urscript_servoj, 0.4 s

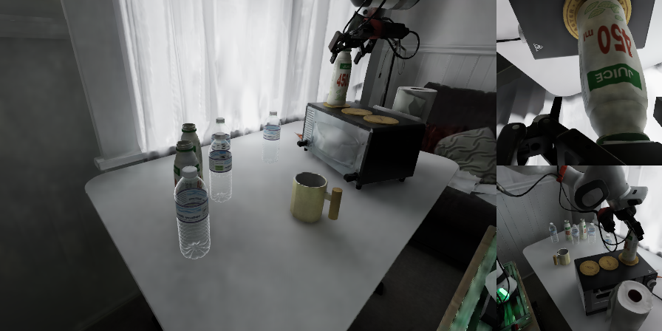R joints -19 10 -12 -114 5 156 -5, 618 -356 355, 44 -25 -86, 48 88 -1, 88. Camera 109 497 399, 69 -58 -44, -63 -78 3
servoj([-0.3233, 0.1664, -0.2060, -1.9921, 0.0940, 2.7146, -0.0791])
rq_move(0)

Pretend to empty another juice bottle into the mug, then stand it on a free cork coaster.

servoj([-0.2803, -0.0175, -0.2019, -2.0281, -0.0173, 2.5696, 0.0025])
rq_move(1)
